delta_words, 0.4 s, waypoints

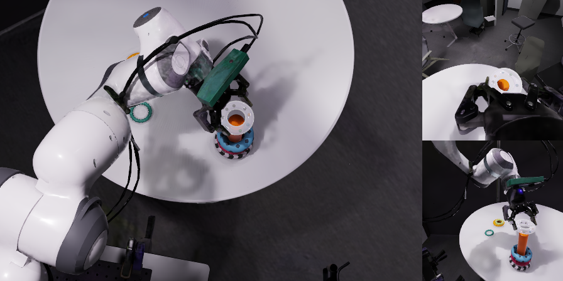R 63 1274 382, 57 70 -42, -59 -1 -81, 86. Camera 1497, 0 97 25, 100 0 0

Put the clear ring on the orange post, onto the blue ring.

R right 4 down 69 away 2 tipaway 0 close 40
